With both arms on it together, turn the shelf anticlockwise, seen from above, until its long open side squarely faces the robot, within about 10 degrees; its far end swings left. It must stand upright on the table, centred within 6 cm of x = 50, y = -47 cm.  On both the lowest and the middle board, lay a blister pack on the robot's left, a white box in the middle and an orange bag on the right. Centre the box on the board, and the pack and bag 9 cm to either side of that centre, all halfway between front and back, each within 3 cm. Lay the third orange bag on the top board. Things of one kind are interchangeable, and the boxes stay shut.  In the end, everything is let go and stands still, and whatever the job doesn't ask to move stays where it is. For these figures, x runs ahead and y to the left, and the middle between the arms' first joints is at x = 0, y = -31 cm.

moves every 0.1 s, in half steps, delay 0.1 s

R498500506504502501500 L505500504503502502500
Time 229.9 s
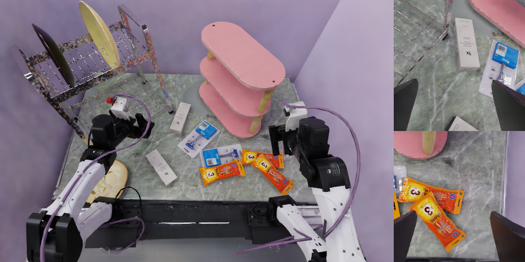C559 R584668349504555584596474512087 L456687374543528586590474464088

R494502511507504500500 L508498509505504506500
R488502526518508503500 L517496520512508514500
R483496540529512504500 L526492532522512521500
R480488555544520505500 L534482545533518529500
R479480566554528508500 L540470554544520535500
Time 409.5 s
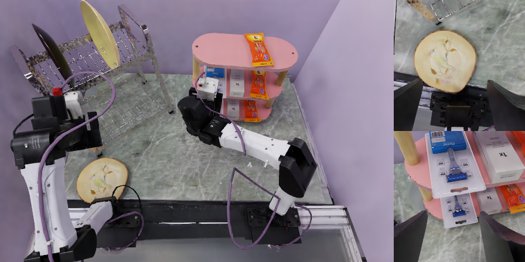C559 R519668390526514595597498474062 L421659336488578561598501518077

R503484485
R503484485
R503484485
R502484487
R500488493
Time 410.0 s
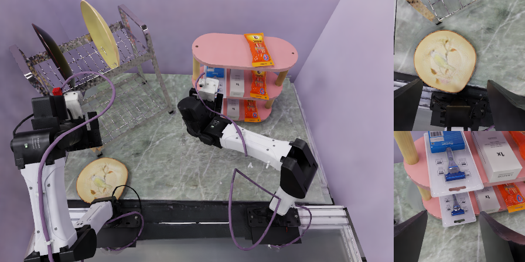C559 R519667389526514595597497474062 L421659336488578561598501518077

R501494498
hold
hold
hold
hold
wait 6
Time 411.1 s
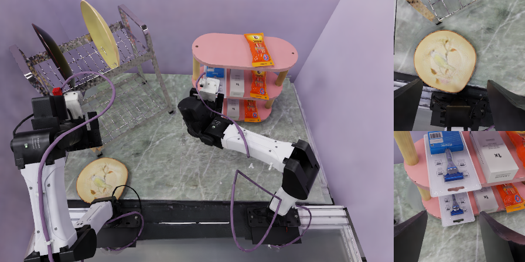C559 R520666388526514596597497474062 L421659336488578561598501518077

hold
hold
hold
hold
hold
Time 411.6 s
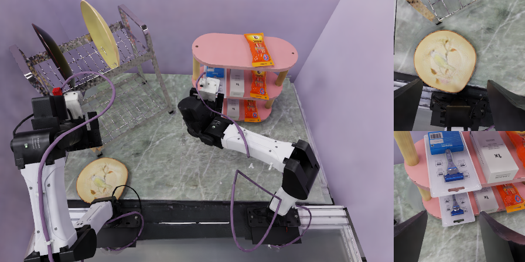C559 R520666388526514596597498474062 L421659336488578561598501518077

hold
hold
hold
hold
hold
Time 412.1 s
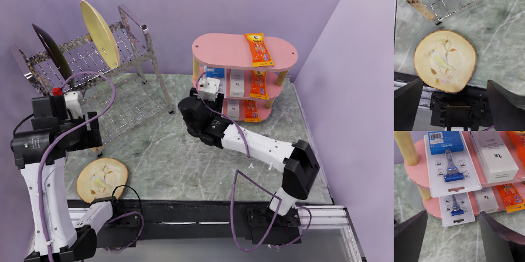C559 R520666388526514596597498474062 L421659336488578561598501518077

hold
hold
hold
hold
hold
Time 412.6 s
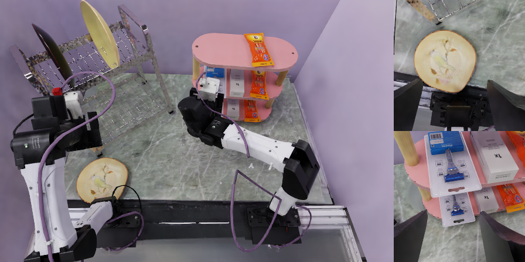C559 R520666388526514596597498474062 L421659336488578561598501518077

done
